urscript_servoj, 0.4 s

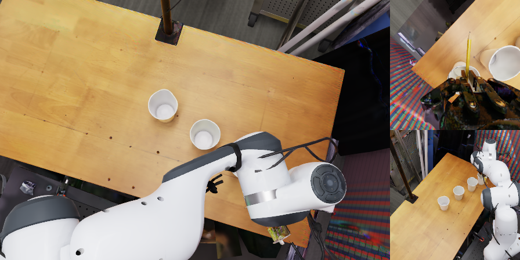R joints -27 20 -23 -102 8 118 -15, 424 -460 137, -5 3 -100, 61 79 -1, 7. Camera 321 -256 1063, 19 6 -98, 39 -92 2
servoj([-0.4652, 0.3507, -0.4015, -1.7784, 0.1433, 2.0594, -0.2654])
rq_move(232)

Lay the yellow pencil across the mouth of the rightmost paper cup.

servoj([-0.4819, 0.3948, -0.3899, -1.7480, 0.1852, 2.1195, -0.2980])
rq_move(254)
